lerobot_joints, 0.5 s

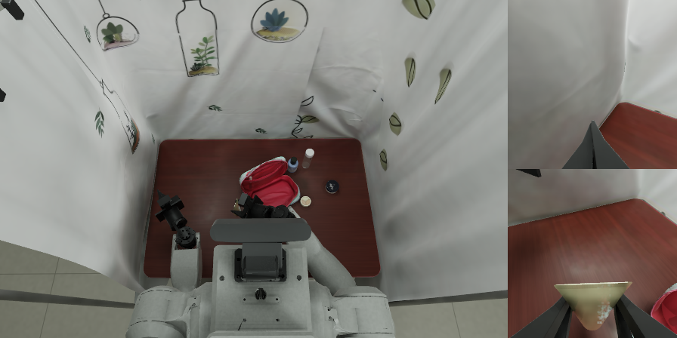R joints 6 -23 33 119 0 -34 34, 392 79 148, 35 81 -47, 92 -39 0, 39. L joints -30 1 4 -126 3 11 -32, 430 360 217, 83 56 -7, 56 -83 -4, 0. Camera 5 10 1346, 41 0 -91, -2 -100 -1
{"right_j1.pos": 6.3, "right_j2.pos": -23.0, "right_j3.pos": 33.1, "right_j4.pos": 118.8, "right_j5.pos": 0.3, "right_j6.pos": -34.0, "right_j7.pos": 33.8, "right_grip.pos": 43, "left_j1.pos": -29.8, "left_j2.pos": 0.7, "left_j3.pos": 3.8, "left_j4.pos": -126.2, "left_j5.pos": 2.6, "left_j6.pos": 10.9, "left_j7.pos": -32.0, "left_grip.pos": 0}

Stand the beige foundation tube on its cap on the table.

{"right_j1.pos": 4.8, "right_j2.pos": -16.3, "right_j3.pos": 43.5, "right_j4.pos": 113.0, "right_j5.pos": 6.0, "right_j6.pos": -32.5, "right_j7.pos": 30.3, "right_grip.pos": 29, "left_j1.pos": -29.8, "left_j2.pos": 0.7, "left_j3.pos": 3.8, "left_j4.pos": -126.2, "left_j5.pos": 2.6, "left_j6.pos": 10.9, "left_j7.pos": -32.0, "left_grip.pos": 0}
